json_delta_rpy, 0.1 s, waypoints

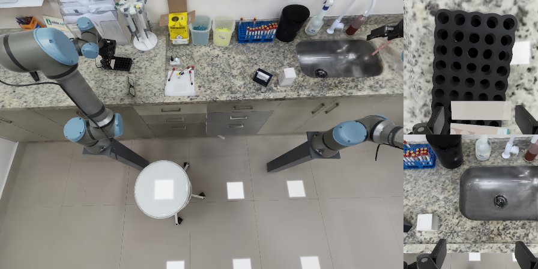R 363 -715 399, 47 2 -88, 2 -100 -1, 87. L 529 652 29, 3 0 -100, -100 -1 -3, 88. Camera -309 27 1039, 32 2 -95, 2 -100 -1

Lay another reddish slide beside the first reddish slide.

{"right": {"position": {"x": 0.0, "y": 0.0, "z": 0.1}}, "left": {"position": {"x": -0.1, "y": -0.2, "z": -3.1}}}
